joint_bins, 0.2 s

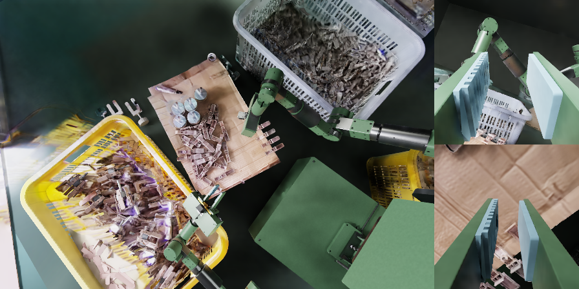R joints 140 -99 -97 -67 8 115 -5, 531 -142 401, 1 13 -99, 33 -94 -12, 16. L joints -101 -84 98 -78 -124 84 72, 467 150 534, 1 -90 44, -92 16 35, 28. Camera 512 103 1309, 8 -11 -99, -80 -60 0

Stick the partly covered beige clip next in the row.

142 129 122 154 147 111 78 43 128 128 128 128 128 128 128 83
